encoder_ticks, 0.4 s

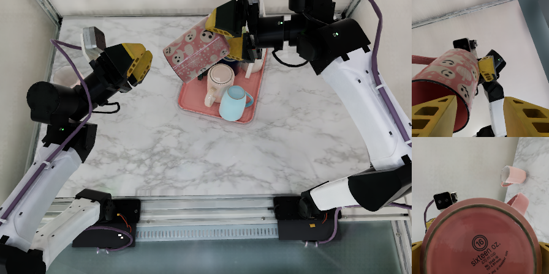R joints 23 90 96 -36 -55 51, 328 -22 380, 16 94 -29, 18 -31 -93, 85. L joints -12 59 39 42 44 -90, 282 120 394, 49 -82 28, -36 10 93, 37. Camera -34 7 810, 32 -1 -95, -2 -100 0
2314,3075,3143,1641,1425,2626,85,1915,2724,2492,2530,2549,1022,37

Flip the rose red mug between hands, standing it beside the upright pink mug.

2323,3065,3122,1785,1442,2717,44,1906,2705,2476,2578,2551,1017,38
